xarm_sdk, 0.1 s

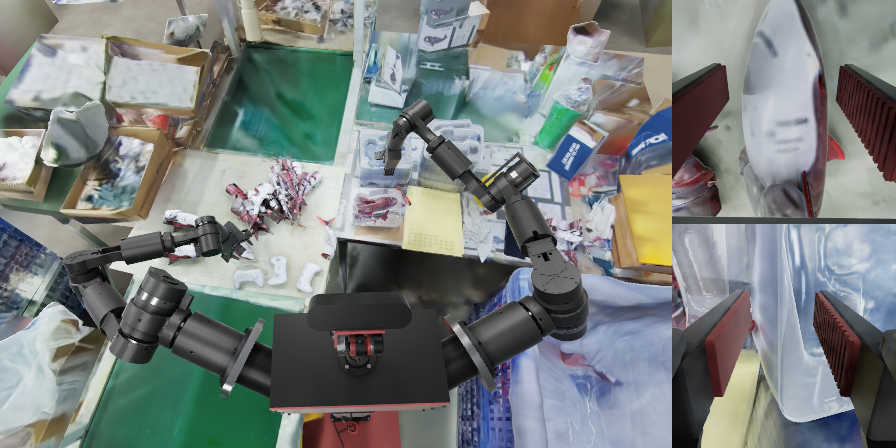R 678 -162 156, 32 0 -95, 95 -3 32, 40. L 406 383 39, 20 -5 -98, -71 68 -18, 65. Camera -179 30 1318, 47 0 -88, -3 -100 -2
right.set_servo_cartesian([677.5, -161.6, 156.1, 161.5, -0.6, 88.4])
right.set_gripper_position(393)
left.set_servo_cartesian([406.0, 382.7, 38.8, -169.7, 5.8, -132.7])
left.set_gripper_position(644)

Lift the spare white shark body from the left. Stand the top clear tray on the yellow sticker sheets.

right.set_servo_cartesian([677.5, -161.3, 153.0, 161.6, -0.3, 88.3])
right.set_gripper_position(413)
left.set_servo_cartesian([405.1, 381.8, 35.1, -169.7, 5.7, -132.7])
left.set_gripper_position(669)
